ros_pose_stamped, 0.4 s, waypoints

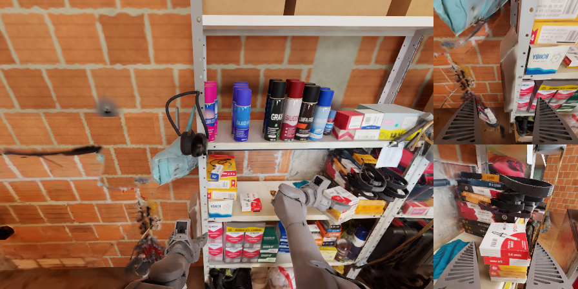R 486 -505 118, 37 -86 -36, -92 -40 0, 118. L 342 130 59, 78 0 -62, -1 -100 -1, 119. Base. Camera -110 26 685, 89 0 -45, 0 -100 0
right_pose: {position: {x: 0.4857, y: -0.5047, z: 0.1182}, orientation: {x: 0.689, y: -0.452, z: 0.473, w: 0.313}}
right_gripper: {position: 0.1182}
left_pose: {position: {x: 0.3420, y: 0.1298, z: 0.0590}, orientation: {x: -0.901, y: 0.006, z: -0.434, w: 0.003}}
left_gripper: {position: 0.1188}
base: {forward: 0.0000, left: 0.0000, turn_left: 0.000}

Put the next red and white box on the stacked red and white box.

right_pose: {position: {x: 0.4871, y: -0.5044, z: 0.1174}, orientation: {x: 0.689, y: -0.452, z: 0.473, w: 0.310}}
right_gripper: {position: 0.1166}
left_pose: {position: {x: 0.3420, y: 0.1298, z: 0.0589}, orientation: {x: -0.901, y: 0.006, z: -0.434, w: 0.003}}
left_gripper: {position: 0.1194}
base: {forward: -0.0003, left: -0.0001, turn_left: 0.000}
